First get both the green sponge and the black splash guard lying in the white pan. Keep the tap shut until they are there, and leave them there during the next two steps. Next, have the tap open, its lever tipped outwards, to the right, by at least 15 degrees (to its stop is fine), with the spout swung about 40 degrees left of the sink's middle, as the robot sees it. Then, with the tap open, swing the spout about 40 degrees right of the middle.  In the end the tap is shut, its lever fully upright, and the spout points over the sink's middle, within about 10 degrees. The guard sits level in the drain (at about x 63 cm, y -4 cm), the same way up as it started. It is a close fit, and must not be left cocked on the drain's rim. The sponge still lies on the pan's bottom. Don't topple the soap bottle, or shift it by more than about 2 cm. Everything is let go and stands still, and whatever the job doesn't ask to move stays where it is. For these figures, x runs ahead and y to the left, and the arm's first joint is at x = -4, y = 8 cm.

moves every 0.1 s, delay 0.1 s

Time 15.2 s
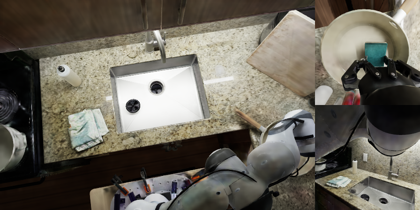C578 R668774260497600499505501600060e563666224

R513514505
R513508505
R513506505
R513505506
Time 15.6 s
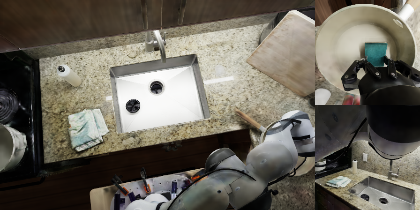C578 R668776260498600499505501600060e563668224

R512506506
R511506505
R508504504
R505502503
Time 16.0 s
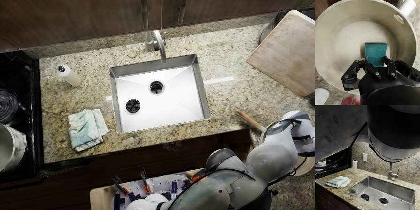C578 R670777261499600500505500600060e564670223

R502500502
hold
hold
hold
